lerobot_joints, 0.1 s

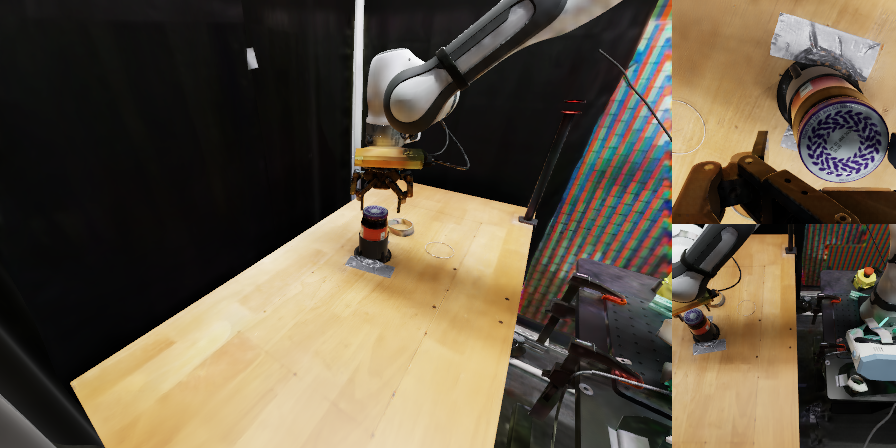R joints 18 32 -9 -99 6 130 65, 657 109 138, -2 -2 -100, 87 50 -2, 88. Camera 347 663 460, 55 -67 -50, -77 -64 0
{"j1.pos": 17.7, "j2.pos": 31.9, "j3.pos": -9.3, "j4.pos": -98.6, "j5.pos": 6.2, "j6.pos": 129.8, "j7.pos": 65.1, "grip.pos": 100}

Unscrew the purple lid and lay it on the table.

{"j1.pos": 17.2, "j2.pos": 33.3, "j3.pos": -8.8, "j4.pos": -97.2, "j5.pos": 7.1, "j6.pos": 130.5, "j7.pos": 64.7, "grip.pos": 100}
